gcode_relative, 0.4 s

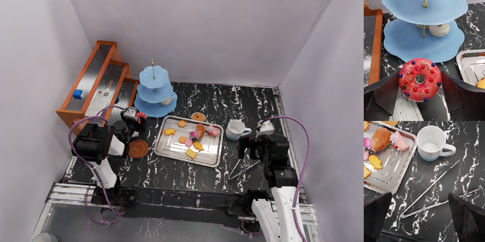R 215 -271 207, 82 19 -53, 22 -98 0, 91. L 396 255 92, 97 -22 -12, -21 -98 3, 69. Camera -198 8 973, 56 2 -83, 7 -100 2

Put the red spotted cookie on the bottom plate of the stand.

T1 G91 G1 X0.0 Y0.0 Z0.0 A0.0 B0.0 C0.0 S91.2
T2 G91 G1 X11.9 Y2.9 Z-11.3 A-0.3 B1.6 C1.5 S63.9
